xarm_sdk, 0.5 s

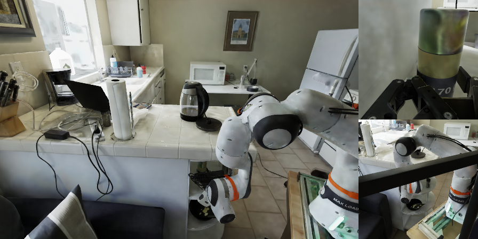R 569 -97 330, 64 -76 -12, -77 -64 1, 53. Camera 294 680 1045, 45 -79 -42, -87 -50 1
arm.set_servo_cartesian([569.5, -97.4, 330.5, 177.1, -83.2, -47.2])
arm.set_gripper_position(519)

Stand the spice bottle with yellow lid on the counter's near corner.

arm.set_servo_cartesian([477.7, 7.6, 361.5, 177.3, -83.1, -47.1])
arm.set_gripper_position(133)
